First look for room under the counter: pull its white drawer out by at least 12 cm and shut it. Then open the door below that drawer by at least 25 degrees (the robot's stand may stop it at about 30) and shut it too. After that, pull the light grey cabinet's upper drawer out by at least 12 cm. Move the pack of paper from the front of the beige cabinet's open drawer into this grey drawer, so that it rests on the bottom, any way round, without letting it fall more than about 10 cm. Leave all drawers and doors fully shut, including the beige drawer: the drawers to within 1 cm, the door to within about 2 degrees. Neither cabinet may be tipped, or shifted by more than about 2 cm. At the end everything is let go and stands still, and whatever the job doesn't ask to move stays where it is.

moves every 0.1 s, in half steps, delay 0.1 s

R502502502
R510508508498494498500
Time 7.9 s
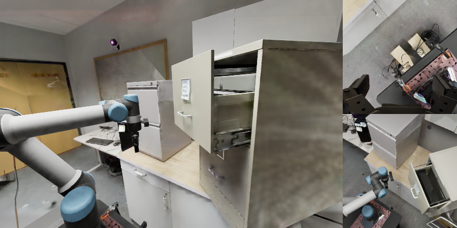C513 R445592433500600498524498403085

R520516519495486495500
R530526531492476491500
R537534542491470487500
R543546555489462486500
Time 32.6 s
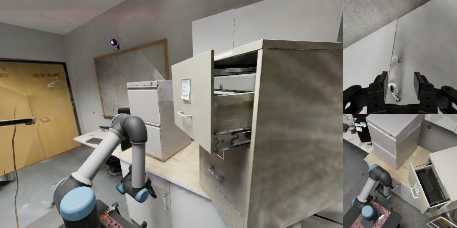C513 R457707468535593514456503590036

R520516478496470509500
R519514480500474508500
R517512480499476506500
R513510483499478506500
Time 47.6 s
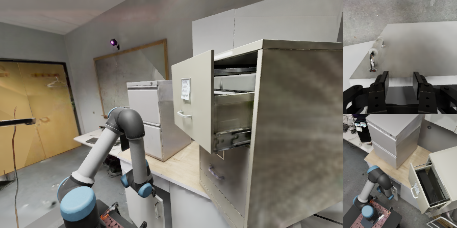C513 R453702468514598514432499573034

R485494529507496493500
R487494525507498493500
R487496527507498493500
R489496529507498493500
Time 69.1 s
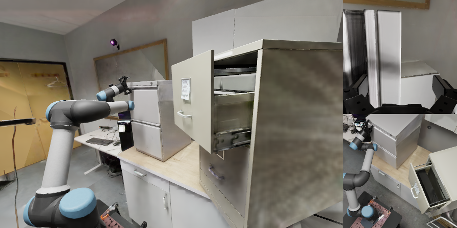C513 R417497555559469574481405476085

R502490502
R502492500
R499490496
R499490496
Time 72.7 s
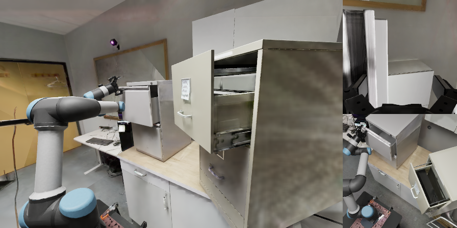C513 R403497539559469575481405476085

R482494469
R482494469
R482494471
R482494471
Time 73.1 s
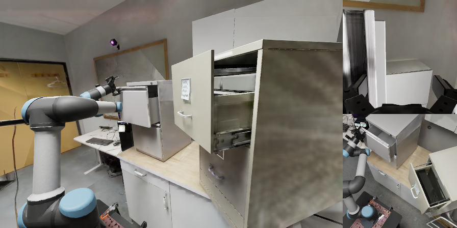C513 R400497535559469575481405476085

R482494471
R482494469
R482494469
R482494469
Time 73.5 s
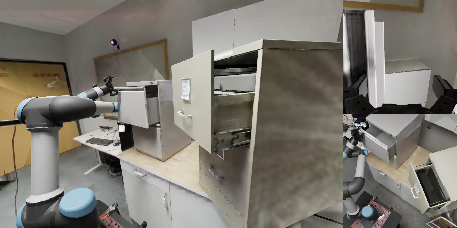C513 R397497531559469575481405476085

R482494469
R482494471
R482496469
R482496471
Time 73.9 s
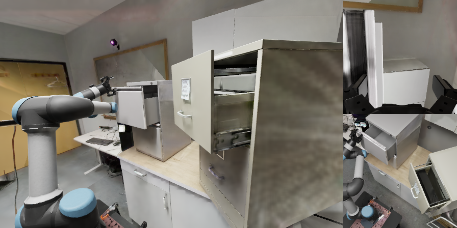C513 R394497527559469575481405476085

R482496469
R484496471
R482496471
R484496471
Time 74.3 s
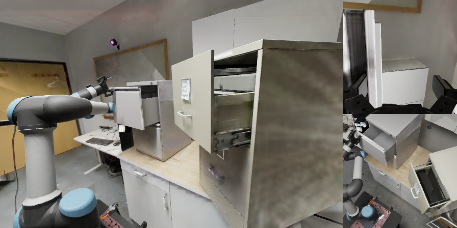C513 R390497523559469575481405476085

R484496471
R486498472
R487500476
R495504483
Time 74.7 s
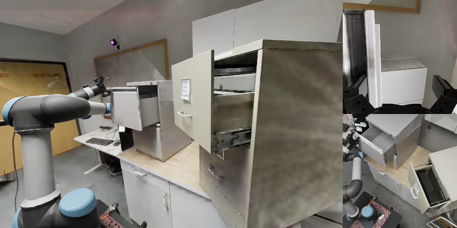C513 R387496519559469575481405476085

R498508488
R495512485
R488516480
R486518480
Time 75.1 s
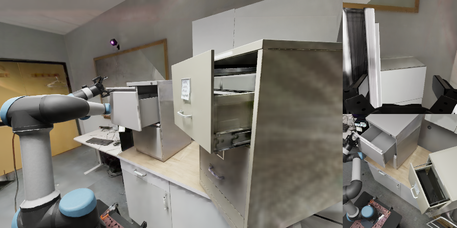C513 R386497516559468575481405475085

R484506481
R484496483
R482488479
R484488481
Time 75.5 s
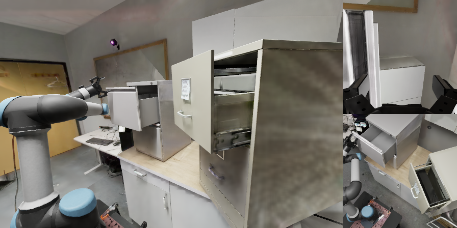C513 R383496513559468574481405475085

R484488481
R484488481
R484486481
R484486481
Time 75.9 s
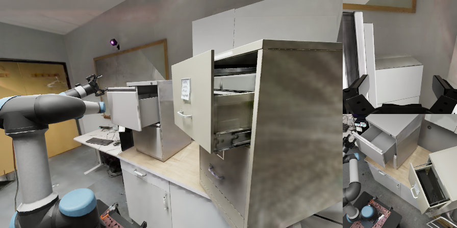C513 R380493509559468574481405475085

R490494490
R495502497
R498506502
R498506502
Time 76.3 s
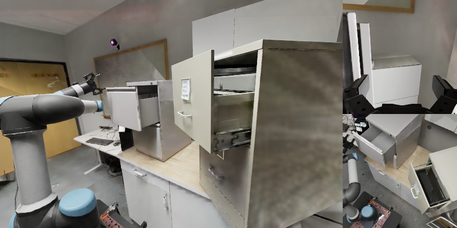C513 R379491507559468574481405475085

R498506502
R500506502
R500504502
R500504502
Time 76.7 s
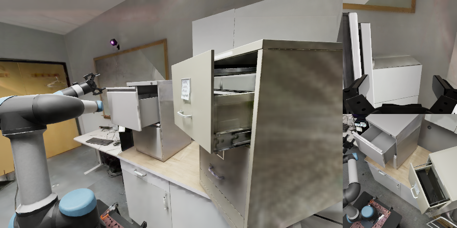C513 R379491507559469574481405476085

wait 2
R505498503
R516492507498502500500
R533480512
R554466514498504502500
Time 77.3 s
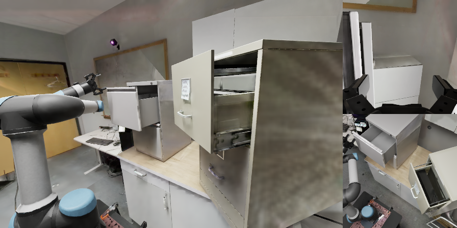C513 R380491508559470574480405477085

R574452514499506504500
R593442515497506505500
R610434511495508505500
R624430506495508507500
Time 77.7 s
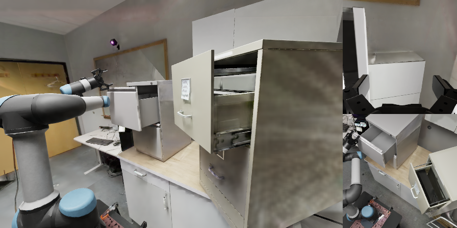C513 R394484511563473573482404480085

R636426498496510511500
R646426488494510513500
R656426474493512516500
R659430459493512518500
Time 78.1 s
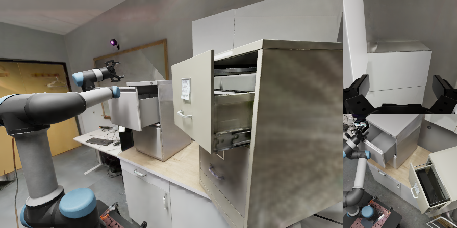C513 R418472511569481570487402485085

R660436440496514521500
R656440425497514525500
R647448408498516529500
R636454394498518531500
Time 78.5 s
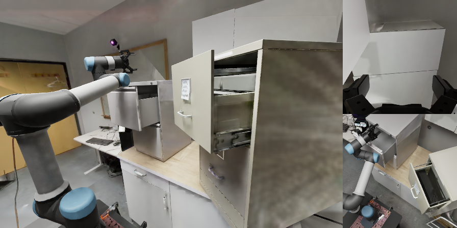C513 R447462501576494564500400490085

R623462378500520533500
R607468369503522534500
R589476362505522536500
R568482360507522537500
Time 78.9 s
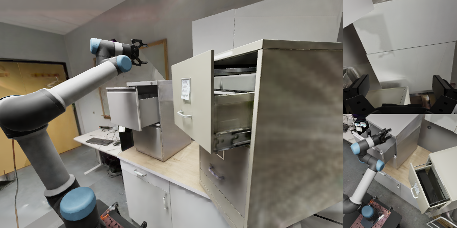C513 R471456478584513552522403489085

R548490358509524537500
R528494362511524537500
R514500371513524534500
R501502380514524532500
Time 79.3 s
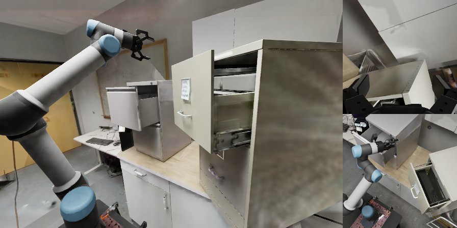C513 R478456456586529542540410481085

R490506394514524530500
R479508404514522528500
R474508419513520524500
R473508434512518520500
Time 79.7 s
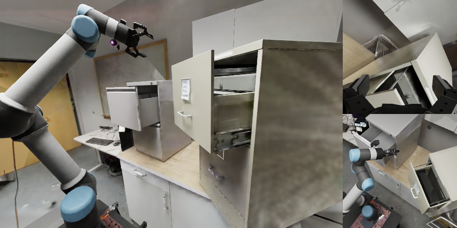C513 R477458437584542533552421467085

R476506450511514516500
R481504463508510511500
R486500478505506505500
R490498492
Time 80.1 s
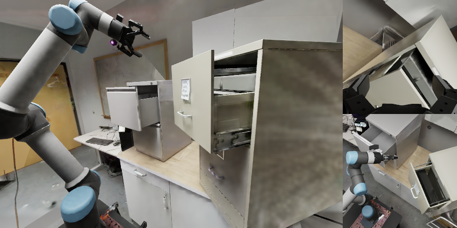C513 R473460429583549528556429458085

R495496497
R496496499
R496496499
R496498499
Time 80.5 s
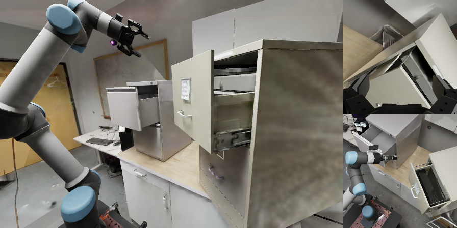C513 R473460428583549528556429457085

hold
hold
hold
hold
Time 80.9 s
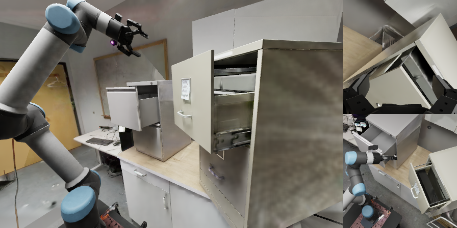C513 R472460428583549528556429457085

R512502498503504506500
R544512485509514517500
R589526464519528533500
R628542436530542547500
R649552406539554555500
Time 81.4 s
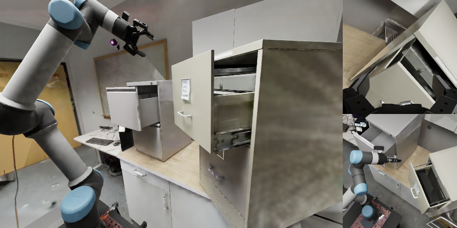C513 R485463423577560522560444443085

R650556381548562558500
R636556363552566555500
R612550364550562547500
R583540380542552537500
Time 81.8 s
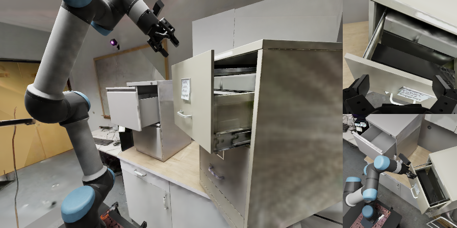C513 R506472403562576516547480414085

R549526419529534523500
R523512461514518511500
R508504490505506503500
hold
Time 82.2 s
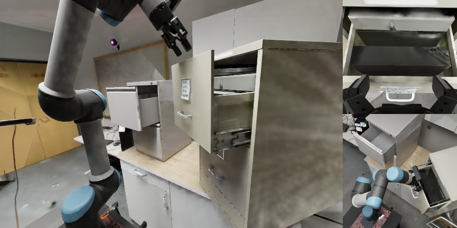C513 R515476390555582517530500404085

hold
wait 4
R509506502
R520512506
R526518509
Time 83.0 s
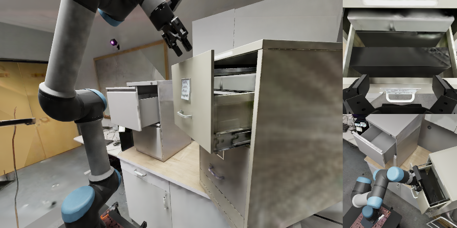C513 R516476390555582517529500404085

R527518511
R522522508
R522524508
R517526505
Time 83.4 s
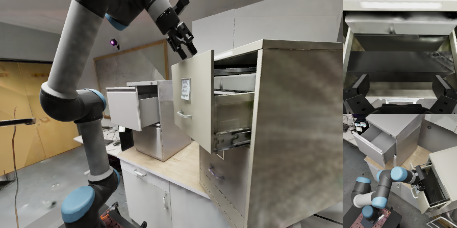C513 R520480392555582517529500404085

R513522506
R505514503
R500508502
R496502501
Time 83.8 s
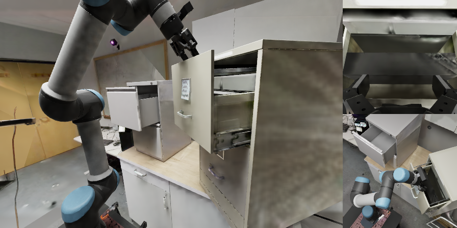C513 R523483393555582517529501404085

R496502499
R489502498
R483504495
R474502493
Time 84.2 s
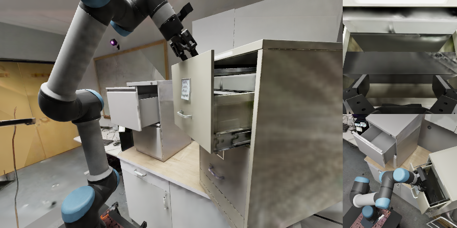C513 R522484393555582517529500404085

R467500490
R463500489
R466500490
R466500490
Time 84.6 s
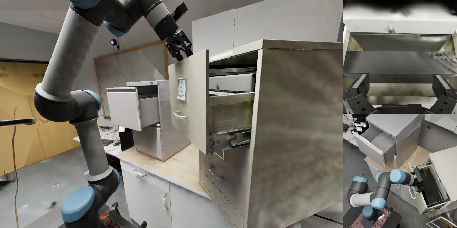C513 R517484391555582517529500404085

R466500490
R463500489
R467500490
R466500490
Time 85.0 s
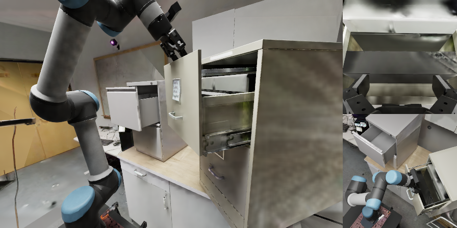C513 R512484390555582517529500404085

R466500490
R461500489
R466500490
R466502490
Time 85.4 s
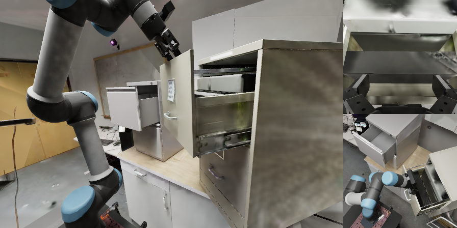C513 R507484388555582517529500404085

R466500490
R463500489
R466502490
R466502490
